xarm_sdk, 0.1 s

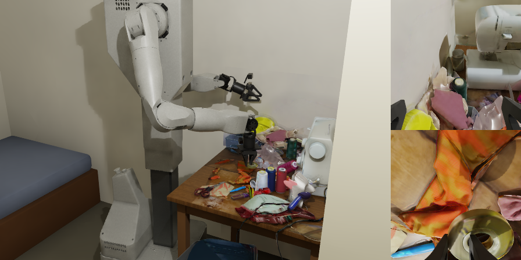R 468 -76 84, 0 0 -100, 88 48 0, 19. L 454 259 329, 94 3 -35, 2 -100 -2, 90. Base. Camera 746 -1812 894, -28 90 -34, 95 30 0
right.set_servo_cartesian([468.1, -76.0, 84.5, 179.9, 0.0, 118.5])
right.set_gripper_position(182)
left.set_servo_cartesian([453.7, 258.9, 328.6, -176.2, -69.5, -2.6])
left.set_gripper_position(846)
base.move(0.0, 0.0, 0.0)

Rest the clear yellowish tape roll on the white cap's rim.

right.set_servo_cartesian([478.0, -23.8, 86.3, 179.7, -0.1, 118.5])
right.set_gripper_position(0)
left.set_servo_cartesian([453.7, 258.9, 328.4, -176.2, -69.5, -2.6])
left.set_gripper_position(845)
